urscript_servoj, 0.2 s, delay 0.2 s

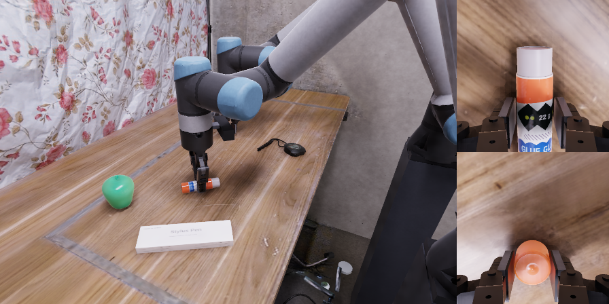R joints -177 -55 95 -129 -90 28, 634 -89 26, -1 -1 -100, -43 -90 1, 27. L joints -196 -64 111 -136 -90 122, 568 225 25, 0 0 -100, -67 75 0, 30. Camera 253 705 436, 38 -78 -49, -90 -44 0
servoj([-3.0929, -0.9659, 1.6584, -2.2569, -1.5763, 0.4849]) # right
rq_move(174) # right
servoj([-3.4154, -1.1200, 1.9350, -2.3797, -1.5699, 2.1322]) # left
rq_move(166) # left

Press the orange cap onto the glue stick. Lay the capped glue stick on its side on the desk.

servoj([-3.0943, -1.0216, 1.6453, -2.2017, -1.5626, 0.4837]) # right
rq_move(254) # right
servoj([-3.4065, -1.1654, 1.8927, -2.2805, -1.6003, 2.1284]) # left
rq_move(255) # left
